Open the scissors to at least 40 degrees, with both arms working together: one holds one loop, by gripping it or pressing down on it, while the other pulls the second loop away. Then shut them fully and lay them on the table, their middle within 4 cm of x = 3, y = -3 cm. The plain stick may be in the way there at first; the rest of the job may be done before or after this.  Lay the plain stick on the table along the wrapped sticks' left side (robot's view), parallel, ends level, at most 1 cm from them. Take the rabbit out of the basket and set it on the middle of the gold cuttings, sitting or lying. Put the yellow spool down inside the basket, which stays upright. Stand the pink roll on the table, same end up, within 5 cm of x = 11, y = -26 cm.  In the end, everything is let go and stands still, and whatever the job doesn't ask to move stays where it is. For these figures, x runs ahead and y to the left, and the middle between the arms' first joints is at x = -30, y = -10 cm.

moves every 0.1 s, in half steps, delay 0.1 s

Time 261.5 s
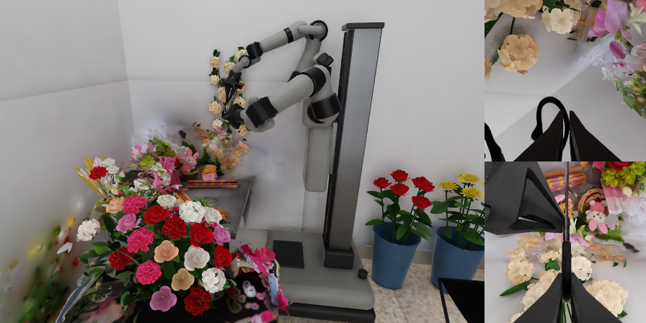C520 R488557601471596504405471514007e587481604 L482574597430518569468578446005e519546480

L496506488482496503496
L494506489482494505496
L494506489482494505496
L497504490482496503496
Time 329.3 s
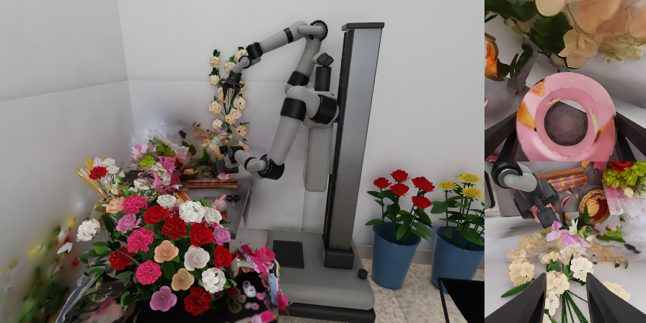C520 R488557601471596504405471514034e587481604 L481650610480566572596500527075e530601502

L511516494
L509516495
L509516495
L507512495
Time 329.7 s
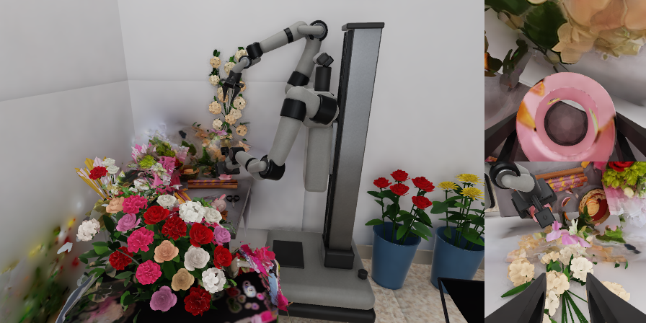C520 R488557601471596504405471514034e587481604 L482652610480566572596499527075e531602502

L505510495
L501506496
L501506496
L501506496
L501506496
L501506496
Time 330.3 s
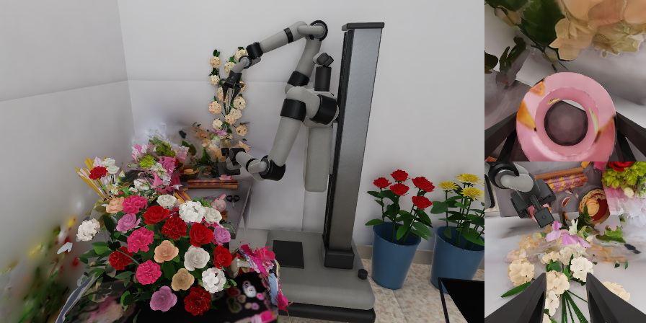C520 R488557601471596504405471514034e587481604 L483653610480566572596499527075e531602501

hold
hold
hold
hold
L500500500500500500515
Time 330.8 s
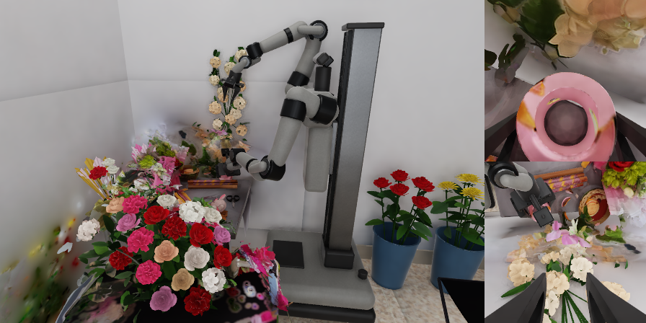C520 R488557601471596504405471514034e587481604 L483653609480567572596500527075e531602501

L500500500500500500515
L500500500500500500511
hold
hold
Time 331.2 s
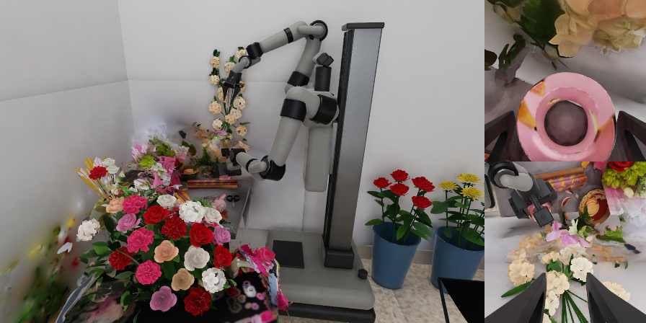C520 R488557601471596504405471514034e587481604 L483653609480567572596500527088e532602501

hold
L503490493
L506482485
L507478481
L507484481
L505484479
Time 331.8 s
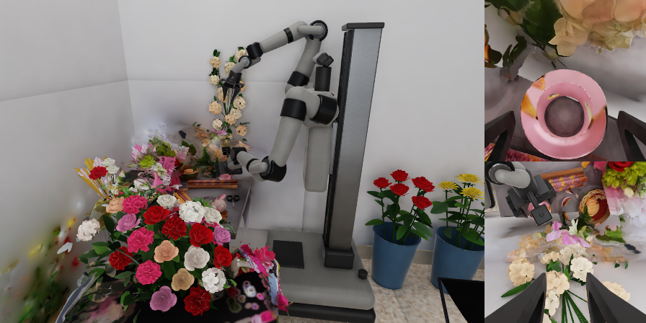C520 R488557601471596504405471514034e587481604 L484650607480566572596500527088e532601498

L503480479
L503480477
L505480477
L502480475
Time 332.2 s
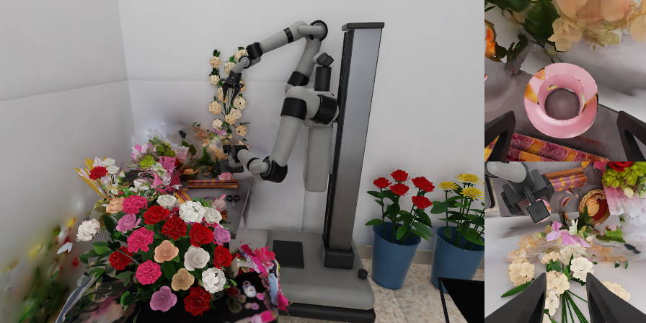C520 R488557601471596504405471514034e587481604 L486647604481566572596500526088e532600494

L500480476
L500482474
L502482473
L504482473
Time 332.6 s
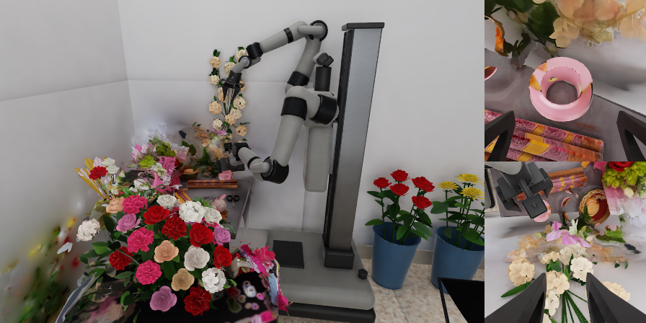C520 R488557601471596504405471514034e587481604 L487643600481566572597499526088e532599489

L502482473
L502482473
L502482471
L501486478
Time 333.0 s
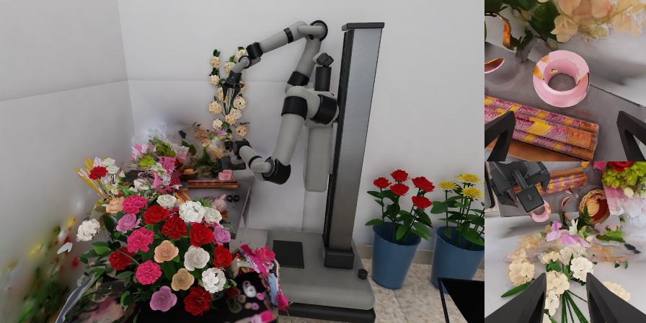C520 R488557601471596504405471514034e587481604 L488639595481566572596499526088e533597484

L501486478
L502484475
L502480473
L501490482
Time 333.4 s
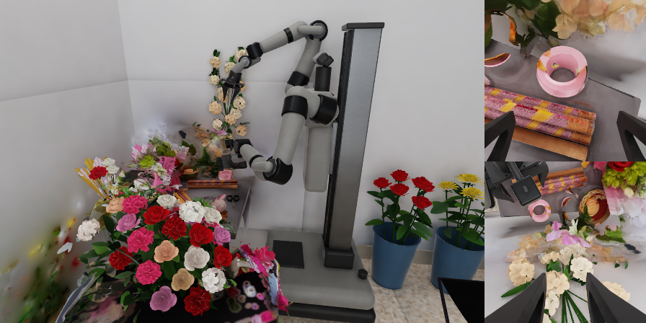C520 R488557601471596504405471514034e587481604 L489636591481566573596499526088e534596481

L499496492
hold
hold
hold
hold
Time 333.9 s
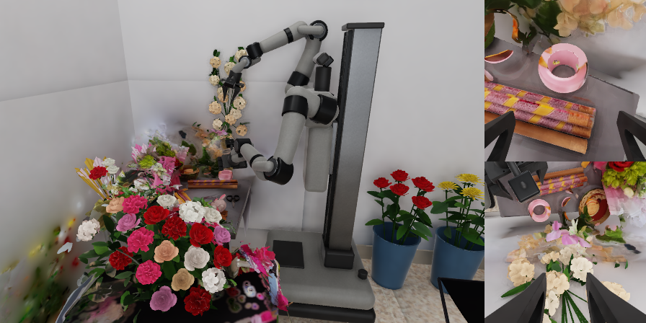C520 R488557601471596504405471514034e587481604 L490636589480566572596500527088e534595479

hold
hold
hold
hold
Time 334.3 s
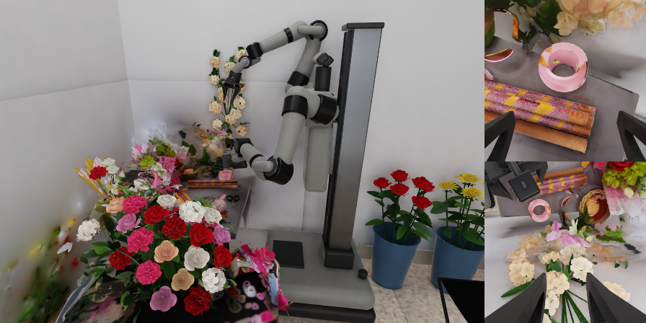C520 R488557601471596504405471514034e587481604 L489636589481567572596499527088e534595479

hold
hold
hold
hold
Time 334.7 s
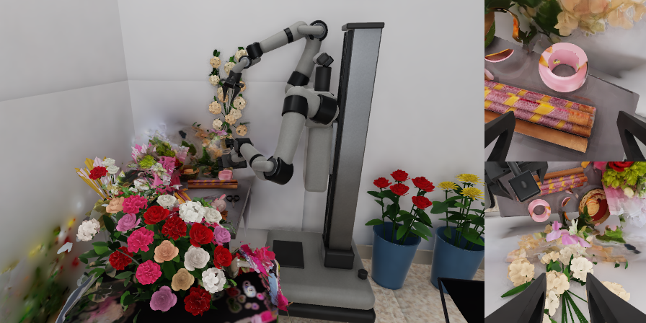C520 R488557601471596504405471514034e587481604 L489635589481567572596499527088e534595479

hold
hold
hold
hold
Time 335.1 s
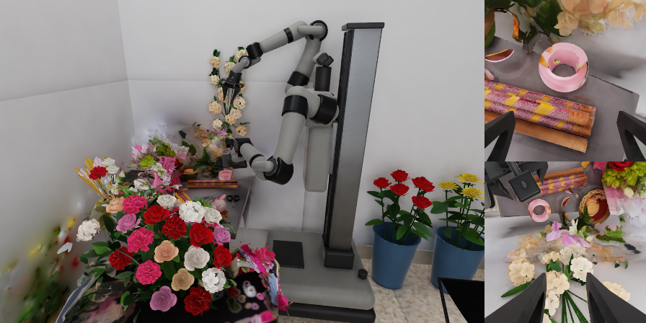C520 R488557601471596504405471514034e587481604 L489635589481567572596499527088e534595479

done
